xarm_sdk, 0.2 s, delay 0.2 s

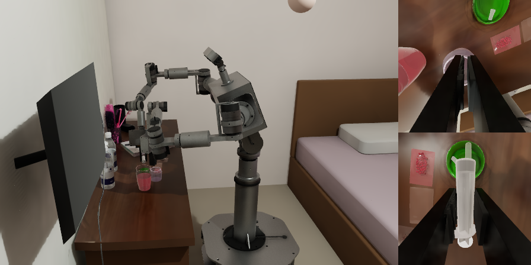R 589 -93 52, -2 30 -95, 100 5 0, 17. L 536 41 90, 0 0 -100, -51 -86 0, 4. Base. Camera 497 1689 848, -11 -93 -34, -99 12 0
right.set_servo_cartesian([589.1, -92.7, 51.8, -179.9, -17.5, 92.7])
right.set_gripper_position(205)
left.set_servo_cartesian([535.8, 41.2, 90.0, 179.9, 0.1, -30.4])
left.set_gripper_position(49)
base.move(0.0, 0.0, 0.0)

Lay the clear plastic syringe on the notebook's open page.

right.set_servo_cartesian([597.2, -113.6, 53.8, -179.7, -16.4, 87.3])
right.set_gripper_position(139)
left.set_servo_cartesian([535.6, 41.0, 89.9, 179.9, 0.1, -30.4])
left.set_gripper_position(32)
